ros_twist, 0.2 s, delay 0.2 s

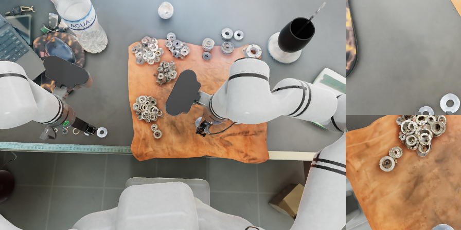R 270 -103 57, 2 5 -100, 91 -42 -1, 37. L 261 221 46, 0 0 -100, -44 -90 0, 36. Camera 145 -6 716, 22 -2 -98, -1 -100 2

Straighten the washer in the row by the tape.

right_twist: {linear: {x: -0.008, y: 0.147, z: -0.003}, angular: {x: 0.02, y: -0.04, z: 0.12}}
right_gripper: {position: 0.033}
left_twist: {linear: {x: 0.023, y: 0.130, z: 0.037}, angular: {x: 0.00, y: 0.00, z: 0.00}}
left_gripper: {position: 0.035}
